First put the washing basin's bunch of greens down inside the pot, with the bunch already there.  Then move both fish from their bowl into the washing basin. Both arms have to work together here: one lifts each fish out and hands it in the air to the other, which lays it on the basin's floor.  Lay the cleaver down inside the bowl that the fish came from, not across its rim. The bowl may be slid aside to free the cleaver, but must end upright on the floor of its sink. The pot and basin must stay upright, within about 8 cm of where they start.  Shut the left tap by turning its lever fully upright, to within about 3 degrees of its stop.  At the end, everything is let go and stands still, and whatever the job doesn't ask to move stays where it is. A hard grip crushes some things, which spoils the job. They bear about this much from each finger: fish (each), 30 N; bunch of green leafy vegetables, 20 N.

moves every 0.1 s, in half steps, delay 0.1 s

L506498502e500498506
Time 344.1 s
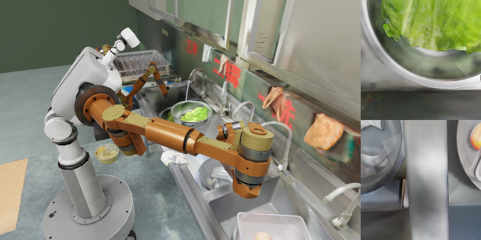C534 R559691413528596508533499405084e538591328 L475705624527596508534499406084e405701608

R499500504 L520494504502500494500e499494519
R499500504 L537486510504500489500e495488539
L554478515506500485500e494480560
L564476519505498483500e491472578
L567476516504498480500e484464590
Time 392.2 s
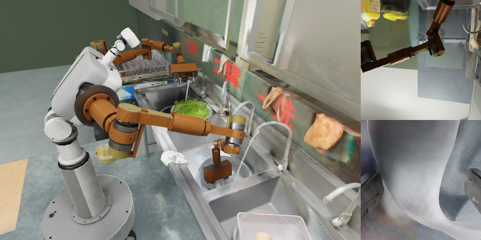C534 R559761452514597478594495535052e552634405 L514630536516521404599500517076e439611662

R504502501
R504502501500496500500
R504502501
R504504500500496500500
R504504500
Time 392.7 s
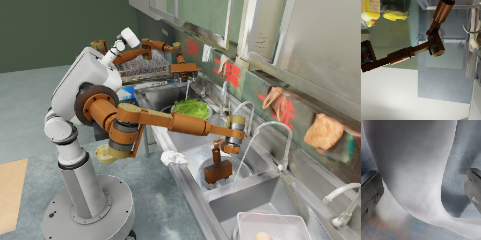C534 R560761453515597479592494538052e552634406 L514630536516521404599500517076e439611662

R504502501501496498500
R504502501
R504504500500496500500
R504504501500496500500
R504502501
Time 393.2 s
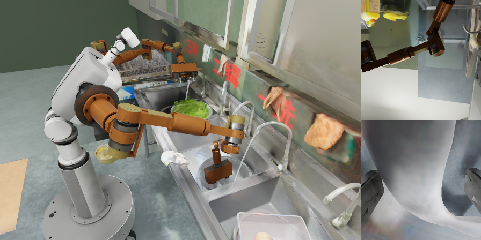C534 R561762453516597480591494541052e551634406 L514630536516521404599500517076e439611662

R504502500501496498500
hold
hold
hold
hold
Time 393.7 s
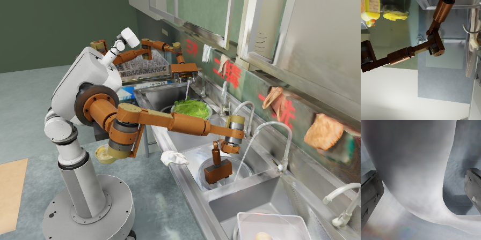C534 R561762454517597480590493543052e551634406 L514630536516521404599500517076e439611662

R500502500500500500495
R500502500500500500495
R500500500498500499495
R501500498500500500495
R500500500500500500495
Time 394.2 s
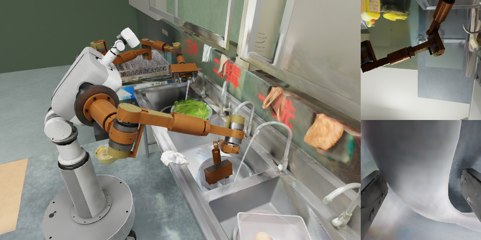C534 R561762453517596480590493543046e551634406 L514630536516521404599500517076e439611662

R500500500500500500495
R500500500500500500495
R500500500500500500495
R500500500500500500495
R500500500500500500495
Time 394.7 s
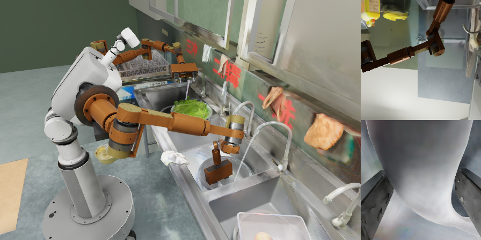C534 R561763453517596480590493543038e551634406 L514630536516521404599500517076e439611662

R500500500500500500495
R500500500500500500495
R500500500500500500495
R500500500500500500495
R498500499500500500495
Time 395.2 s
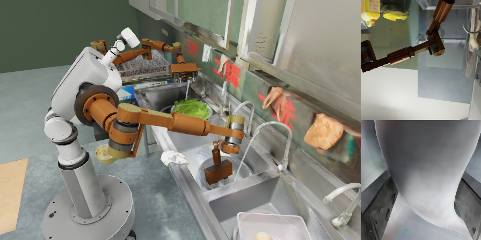C534 R561763453517596480590493543032e551634406 L514630536516521404599500517076e439611662

hold
hold
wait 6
R499470504
R494442509
R492412514
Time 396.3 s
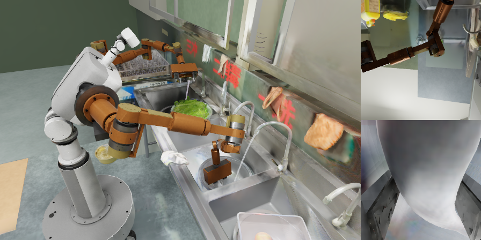C534 R560758453517596480590493543030e552630405 L514630536516521404599500517076e439611662

R489394517
R484388524504500501500
R478392528506498502500
R472404534519496507500
R468416539532494512500
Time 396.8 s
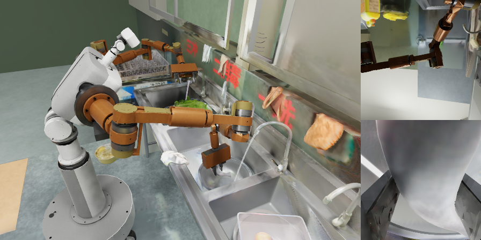C534 R554731460514598486590493544030e556615399 L514630536516521404599500517076e439611662

R466420538533492513500
R460422542533492515500
R458422546535492516500
R458424546535494514500
R459424544535494514500
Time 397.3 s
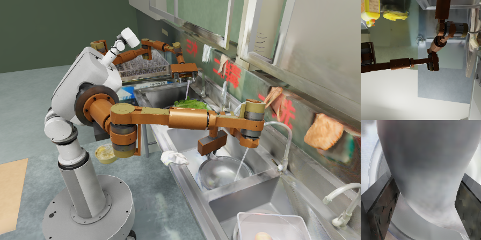C534 R543711472500598518587491548030e557607383 L514631536516521404599500517076e439611662

R457424543535492516500
R457424543533492515500
R456424545533494515500
R461424549535494516500
R464426553535492514500
